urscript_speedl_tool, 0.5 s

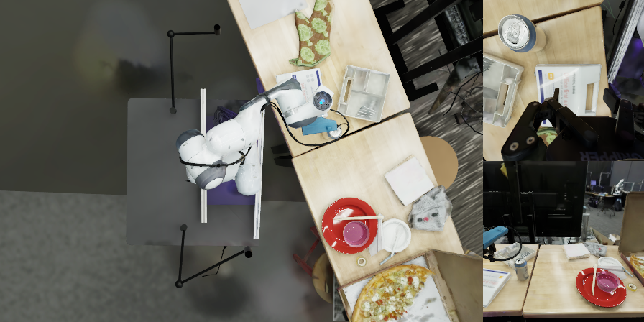R 330 1829 190, 3 100 -3, -99 3 -15, 77. Camera 1988, 3 100 -1, 100 -3 0

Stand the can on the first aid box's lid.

speedl(in_tool([0.148, -0.156, 0.009, 0.00, 0.00, 0.00]), a=5)
rq_move(0)
